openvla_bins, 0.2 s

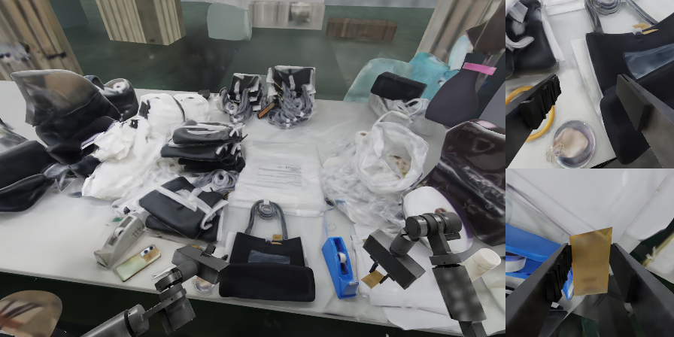R 441 376 849, 1 74 68, 49 59 -64, 37. L -130 320 897, 30 11 95, 91 28 -32, 57. Base. Camera 966, 0 -73 -68

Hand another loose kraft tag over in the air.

83 120 128 128 139 139 69 164 131 120 134 156 152 150 128 128 128
